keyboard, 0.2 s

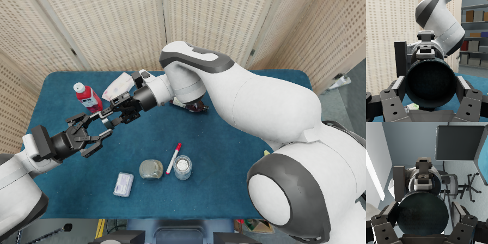R -233 566 249, -83 1 -55, 1 100 0, 66. L -247 564 234, 84 0 54, 54 1 -84, 60. Camera 870, 0 92 39, 100 0 0

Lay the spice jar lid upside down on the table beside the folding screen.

R> z18 L> d1 r1 x40
